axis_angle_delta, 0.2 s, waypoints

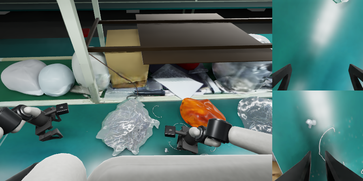R 311 -144 53, 6 25 -97, 97 -24 -1, 22. L 369 401 118, 13 -28 -95, -91 -42 0, 89. Base. Camera 63 59 672, 70 -1 -71, -1 -100 0

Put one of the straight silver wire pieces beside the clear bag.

right position: 0.1 0.0 0.0; rotation: 0.34 -0.93 0.11 0.1; gripper: 2.3
left position: 0.0 0.0 0.0; rotation: -0.35 0.47 0.81 0.1
base: 0.0 0.0 0.0
